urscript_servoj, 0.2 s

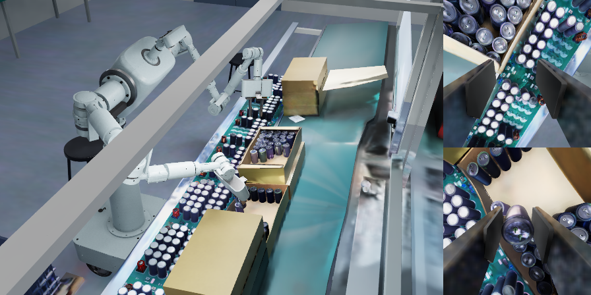R joints 32 55 -10 -84 94 50 -11, 545 -199 178, 17 41 -90, 85 -52 -8, 34. L joints -158 -88 99 -124 -32 140 25, 440 352 268, 7 -26 -96, -86 -51 8, 48. Camera 928 -1468 1339, -29 77 -56, 94 35 0
servoj([0.5611, 0.9670, -0.1679, -1.4632, 1.6443, 0.8779, -0.1944]) # right
rq_move(156) # right
servoj([-2.7528, -1.5434, 1.7196, -2.1588, -0.5581, 2.4457, 0.4417]) # left
rq_move(116) # left

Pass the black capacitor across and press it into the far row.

servoj([0.5587, 0.9693, -0.1601, -1.4578, 1.6560, 0.8782, -0.2094]) # right
rq_move(186) # right
